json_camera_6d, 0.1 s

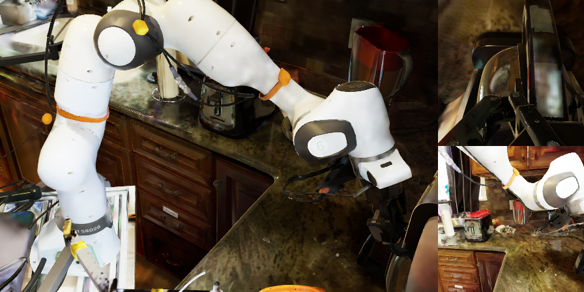R 360 193 1018, 33 89 33, 58 -46 67, 44. Camera 902, 0 -81 -58
{"arm": {"position": [0.360, 0.193, 1.018], "rotation": [-0.747, 0.027, 0.665, 0.580, -0.463, 0.670], "gripper": 0.044}}

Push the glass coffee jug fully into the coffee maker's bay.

{"arm": {"position": [0.356, 0.191, 1.013], "rotation": [-0.700, 0.126, 0.703, 0.580, -0.473, 0.663], "gripper": 0.043}}
